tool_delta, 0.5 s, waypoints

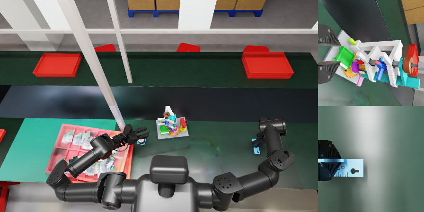R 675 1262 444, -1 100 0, 99 1 -10, 6. L -111 1146 513, 67 53 52, 62 0 -79, 30. Camera 1319, -2 85 53, 100 2 0

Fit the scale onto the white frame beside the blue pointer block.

R503501493500501500494 L500500500500500500501
